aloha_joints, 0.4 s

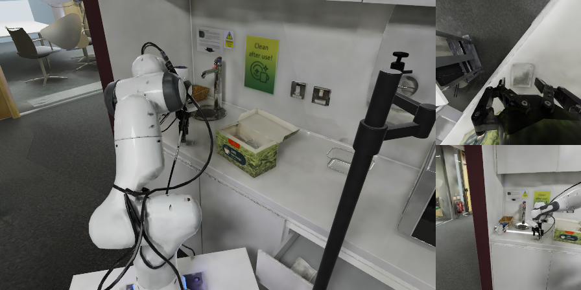R joints 1 34 -15 -88 10 120 86, 125 684 40, -1 -2 -100, 22 98 -2, 80. Camera 88 -499 717, 14 84 -52, 99 -17 0
[0.022, 0.585, -0.256, -1.538, 0.173, 2.091, 1.505, 0.91]

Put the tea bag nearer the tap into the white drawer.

[0.020, 0.647, -0.252, -1.527, 0.189, 2.154, 1.521, 0.92]
